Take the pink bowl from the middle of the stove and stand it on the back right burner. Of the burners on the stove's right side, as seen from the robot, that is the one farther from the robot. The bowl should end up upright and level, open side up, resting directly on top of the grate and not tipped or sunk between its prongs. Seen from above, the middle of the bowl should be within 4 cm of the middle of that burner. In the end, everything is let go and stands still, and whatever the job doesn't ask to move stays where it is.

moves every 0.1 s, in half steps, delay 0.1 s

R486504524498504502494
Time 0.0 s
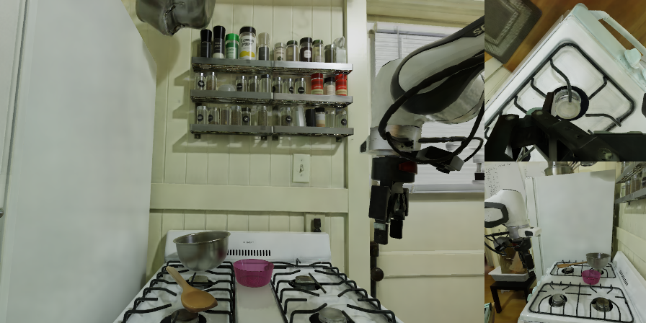C495 R570530382493600504430498429087e644442284

R473506549495508503494
R448512594493514505484
R427516633489520507489
R411524659485524508480
R403530674483524508489
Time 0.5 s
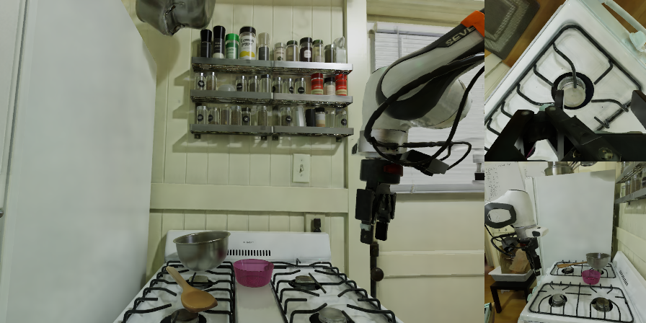C495 R565531392490599504427495432069e637438293

R402536682483526506478
R400538682483524506487
R398540681483524508478
R396540681485524508487
R398544679487524508488
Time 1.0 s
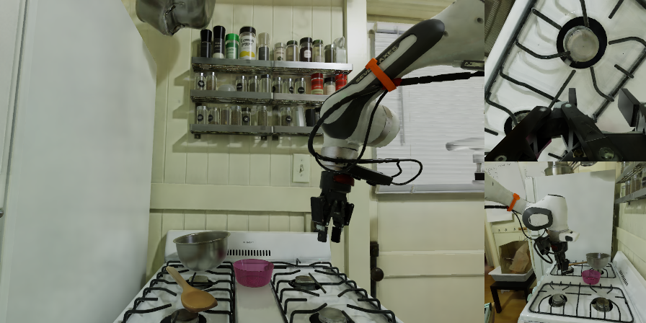C495 R551536419485599497418486445043e616431322

R398546678487522508494
R399554672485522508500
R400560668485522508500
R414558639487520506500
R428554613489516507500
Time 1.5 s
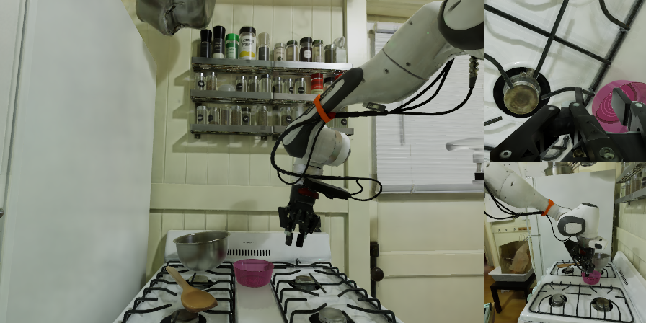C495 R535545447479598493412478457034e597440348

R449534574491512505500
R466512544493508503500
R476496525495506503500
R484486514495504503500
R486486510495504503500
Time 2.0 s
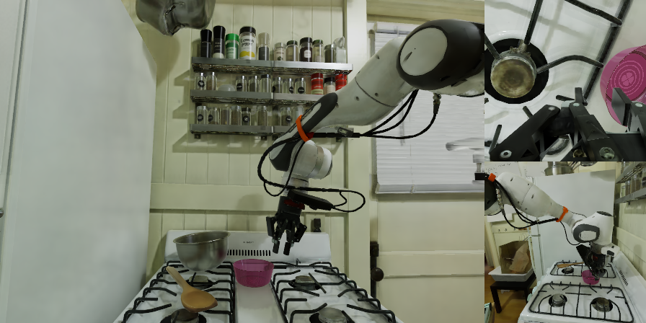C495 R529552458478597491411476462034e590449360

R489490509495504503500
R491496507
R493500505
R495504503
hold
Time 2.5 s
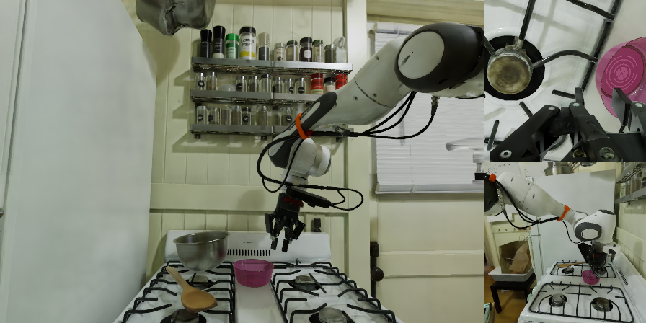C495 R527551459476597490410474464034e589449361

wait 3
R502496498
R502498498
R503498496
R501498496
R501498496
R501498496
R501498496
R503498496
R503498496
R503498496
R503498496
R503498496
R489508492
R477520489
R469542488
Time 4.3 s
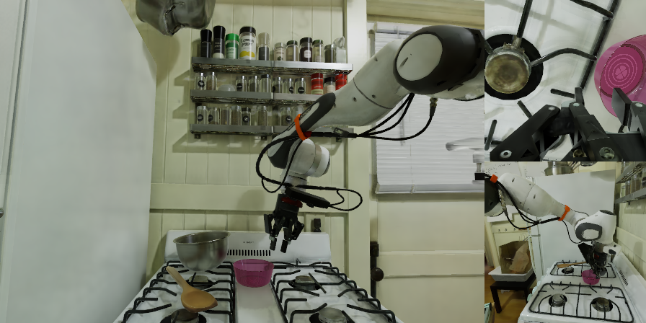C495 R526551459476597490411474464034e589450361

R469562490
R472572498
R477574505
R482562510
R486546510
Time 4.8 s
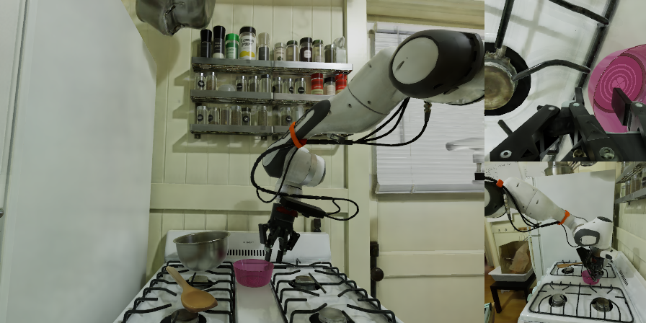C495 R523559455477596488411474464034e587452362

R488530512506502501489
R490520511506502501489
R490516511506500501477
R493514509504500501486
R493514509504500501477
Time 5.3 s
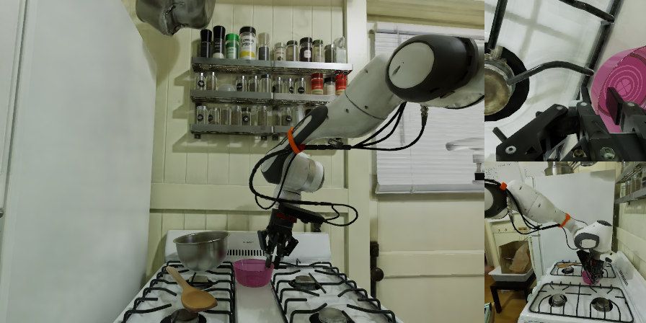C495 R522562455477597488410474464018e586453363

R493514509504500501487
R493514509504500501491
R495512505
R499512506
R501512504
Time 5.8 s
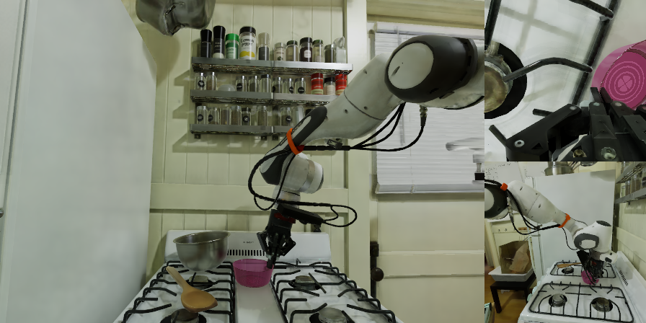C495 R521562456476597490410474464003e586453363

R501512504
R501512504
R502512502
R502512502
R502492502
R502472502
R502444502
R504418503
R521406507
R541404508
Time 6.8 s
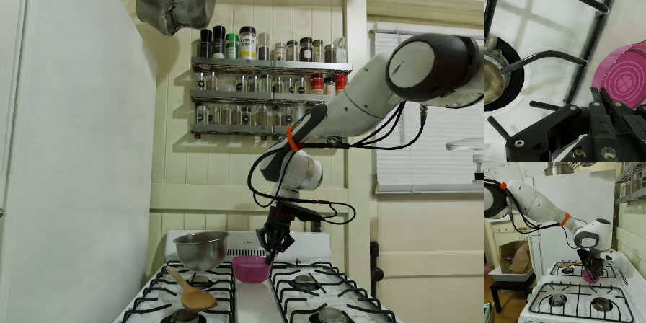C495 R520559457475596491411473463003e586452363

R584422520
R621440531497500493497
R648462539497498493497
R662478543497496495497
R664494539499494496497
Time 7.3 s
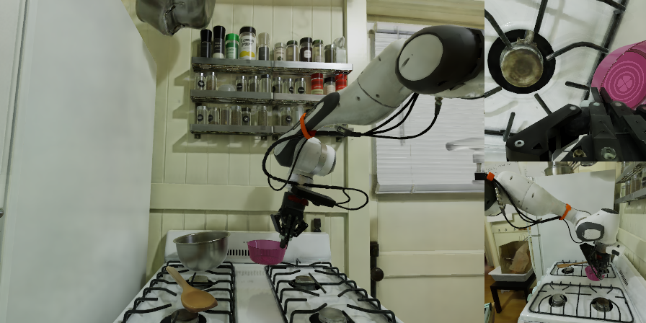C495 R534549464474596492410473466003e591449362

R658504537499494496497
R628510524497494495497
R597514514496494497497
R556508504496492497497
R527502498496492497497
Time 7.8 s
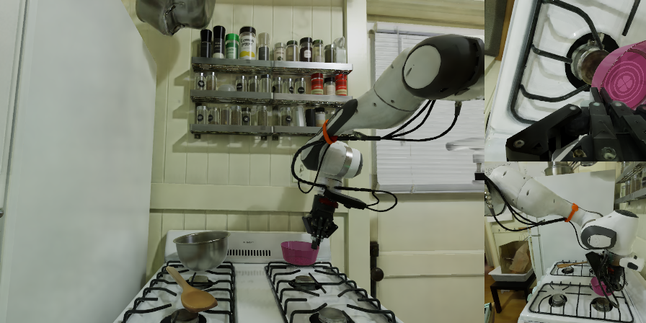C495 R559552471475597492410474466003e598449365

R511494493496494497497
R507488493498494498497
R507486493
R507486495
R507486495
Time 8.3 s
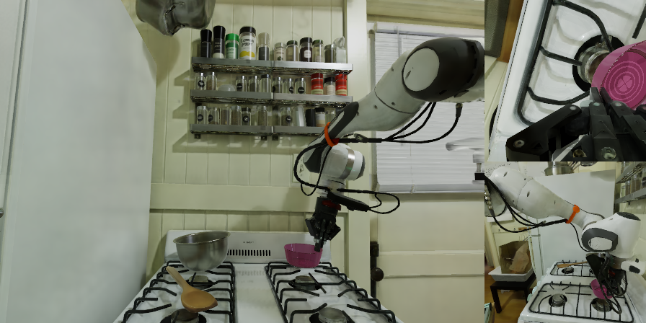C495 R561554472476597491410474465003e598450366

R507486495
R507488497
R506492499
R506496499
R504500501
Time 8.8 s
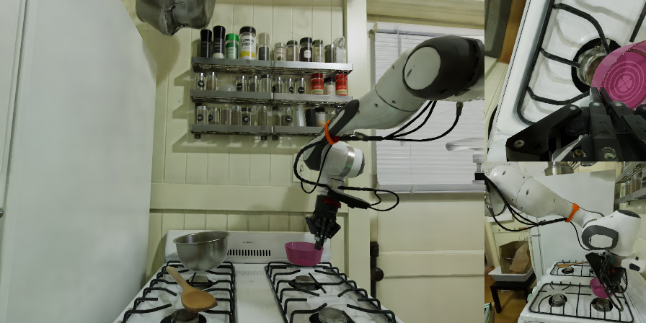C495 R561552471477597490411475463003e598450365

hold
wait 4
R500512502
R499520504
R499526504
R499530504
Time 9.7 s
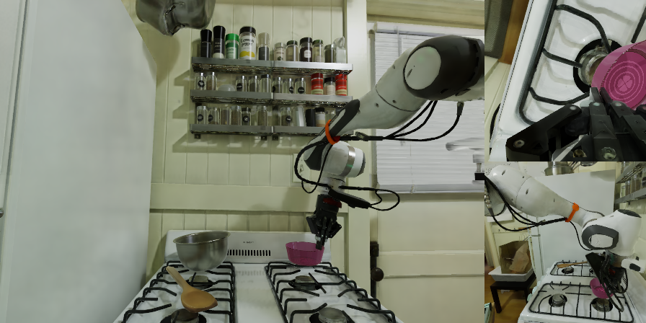C495 R562552471477597490410475463003e599450365

R497528504
R497522506
R495516507
R495512507
R495510507504500503514
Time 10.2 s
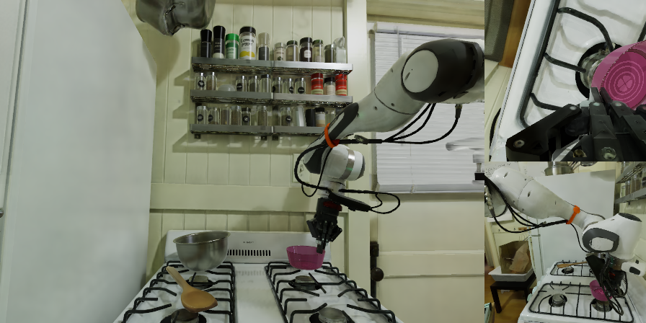C495 R562555470478597489410475464003e598450366

R495510507504500503514
R497508508502500502535
R497504506502502502526
R503480505500502502540
R507458505500502502532
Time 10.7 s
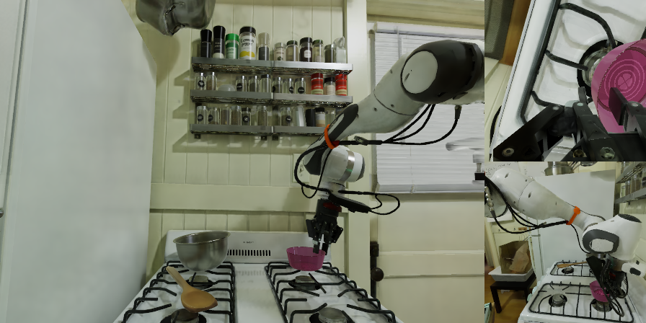C495 R562555471478597490410475463032e598450366

R514424502500500502540
R521396497500500502533
R523390483498500502533
R526396471498500500524
R522428471496500497516
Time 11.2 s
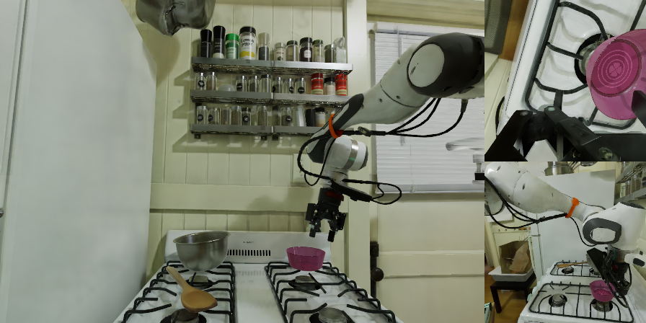C495 R564544473475597492411474463075e600448364

R516458474497500495507
R511482477495502495500
R509494481495502495500
R509496481495502495500
R508494483495502495500
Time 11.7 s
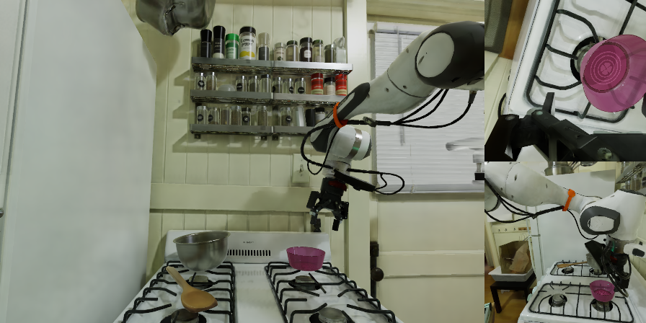C495 R565538471475596492411474462087e602446361

R508492487
R505492491
R501492494
R499494496
hold
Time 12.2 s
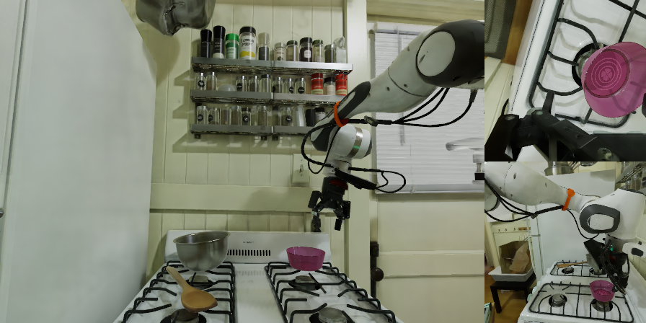C495 R567537469477597490410475464087e602445361

hold
hold
hold
hold
hold
